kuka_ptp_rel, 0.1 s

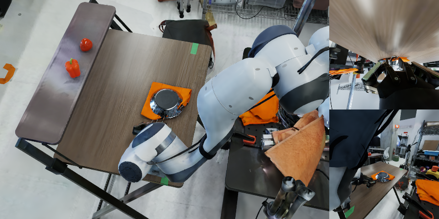R joints 39 66 -11 -76 -35 104 143, 587 151 26, -1 -81 -59, 100 -1 0, 42. Camera 402 798 1173, 13 -52 -84, -97 -25 0

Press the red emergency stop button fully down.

PTP_REL {A1 0.01, A2 -0.01, A3 0.05, A4 0.06, A5 -0.01, A6 -0.09, A7 0.03}
GRIP(41.9)
